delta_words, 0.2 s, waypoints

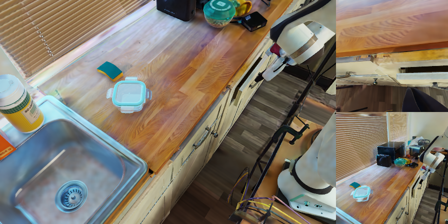R 393 800 722, -42 90 6, 58 22 78, 0. Camera 984, 0 82 57, 100 0 0

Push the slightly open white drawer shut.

R right 18 down 53 away 17 tipnear 1 ccw 1
